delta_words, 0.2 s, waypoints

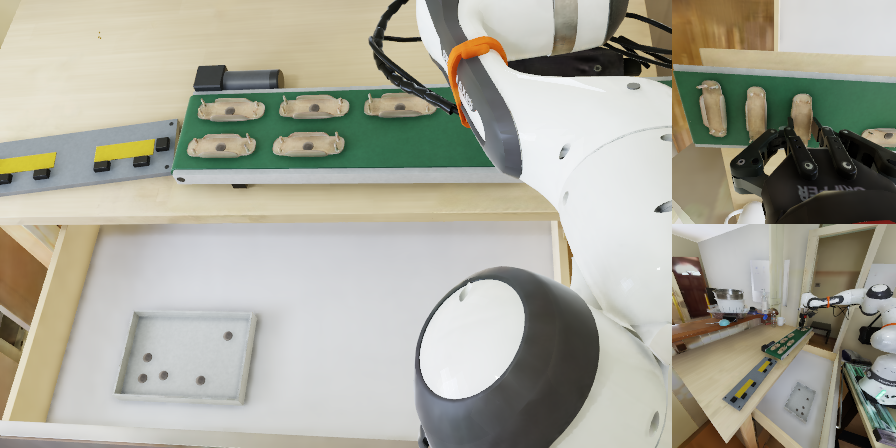R 110 776 601, 0 100 0, -100 0 7, 32. Camera 848, -15 85 50, 98 17 0

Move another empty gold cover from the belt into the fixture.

R left 33 up 44 near 1 ccw 6 close 18
